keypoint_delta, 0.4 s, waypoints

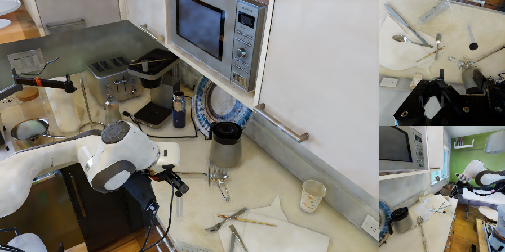R -32 741 675, 41 86 31, -64 3 77, 60. Camera 1032, 0 60 80, 100 0 0

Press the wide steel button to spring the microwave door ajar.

R545413523508462577530457530
